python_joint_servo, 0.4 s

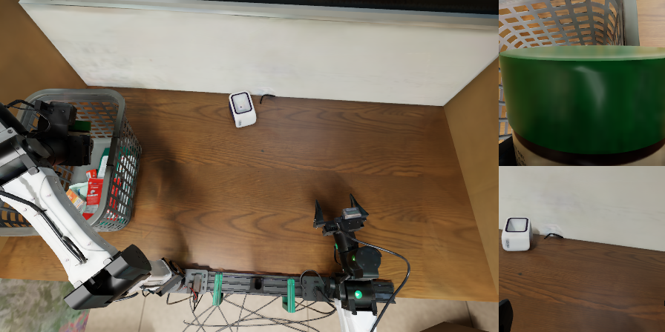R joints 2 1 1 -3 -9 -6, 241 -215 195, 98 18 -5, 19 -98 12, 97. L joints 43 90 112 -76 17 38, 298 463 361, 60 17 -78, 5 -98 -18, 64. Camera 26 36 908, 40 0 -92, 6 -100 2
right.servo_j([0.037, 0.017, 0.026, -0.052, -0.151, -0.099])
right.gripper.move(0.097)
left.servo_j([0.757, 1.577, 1.953, -1.326, 0.304, 0.662])
left.gripper.move(0.064)

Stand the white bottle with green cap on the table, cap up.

right.servo_j([0.062, 0.390, 0.116, 0.165, -0.260, -0.103])
left.servo_j([0.704, 1.561, 2.013, -1.396, 0.517, 0.756])
left.gripper.move(0.057)
